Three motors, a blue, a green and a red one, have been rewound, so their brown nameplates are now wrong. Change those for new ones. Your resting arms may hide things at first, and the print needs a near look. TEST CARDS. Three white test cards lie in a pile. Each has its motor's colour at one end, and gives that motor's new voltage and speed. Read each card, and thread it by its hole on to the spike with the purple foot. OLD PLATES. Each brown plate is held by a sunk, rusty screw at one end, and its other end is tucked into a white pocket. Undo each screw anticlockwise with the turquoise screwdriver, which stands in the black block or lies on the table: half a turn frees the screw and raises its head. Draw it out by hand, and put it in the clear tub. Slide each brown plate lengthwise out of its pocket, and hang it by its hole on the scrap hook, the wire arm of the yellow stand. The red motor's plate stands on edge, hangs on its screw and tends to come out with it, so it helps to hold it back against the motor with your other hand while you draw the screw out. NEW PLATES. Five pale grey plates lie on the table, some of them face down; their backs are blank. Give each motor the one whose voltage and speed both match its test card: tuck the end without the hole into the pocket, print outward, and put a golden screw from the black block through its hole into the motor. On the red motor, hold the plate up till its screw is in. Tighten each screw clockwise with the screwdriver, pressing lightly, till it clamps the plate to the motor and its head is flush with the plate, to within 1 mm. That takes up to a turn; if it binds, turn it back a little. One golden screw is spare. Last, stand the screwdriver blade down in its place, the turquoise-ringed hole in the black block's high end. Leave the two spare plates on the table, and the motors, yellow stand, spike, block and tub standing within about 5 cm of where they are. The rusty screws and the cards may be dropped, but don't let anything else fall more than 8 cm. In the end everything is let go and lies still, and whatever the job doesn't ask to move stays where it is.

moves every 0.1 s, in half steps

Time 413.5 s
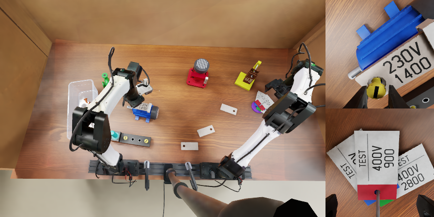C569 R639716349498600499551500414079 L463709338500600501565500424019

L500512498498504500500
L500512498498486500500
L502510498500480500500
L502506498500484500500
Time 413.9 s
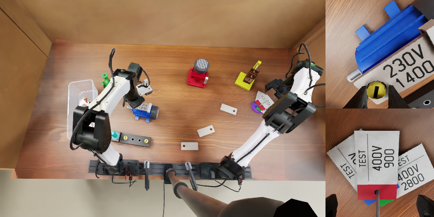C569 R639716349498600499551500414079 L463710338500600500566500425019

L500504498500490500500
L500502498500494500500
hold
L500502500500532500507
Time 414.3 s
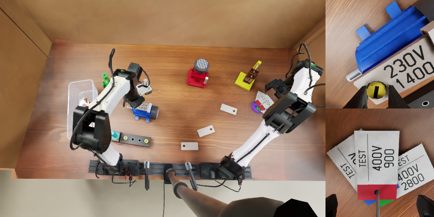C569 R639716349498600499551500414079 L463710338500600500567500426019

L500504500500570500500
L500504500500604500500
L500504500498620502500
L500504500500628502500
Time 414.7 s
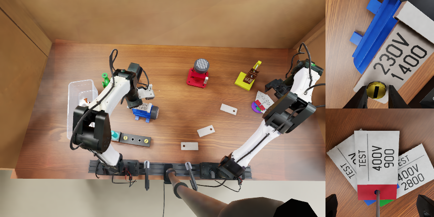C569 R639716349498600499551500414079 L463710338500600500528500404019

L500502502500632502500
L500502500500634502500
L500502502500636502500
L500502500500598502514
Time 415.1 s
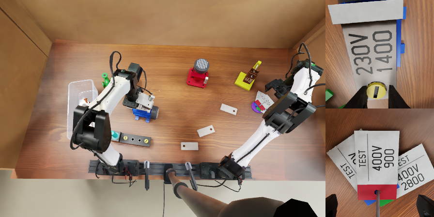C569 R639716349498600499551500414079 L463711338500600500466500406022

L500502500500562500511
L500502500498532500505
L500502498498516500500
L500502498498508500500
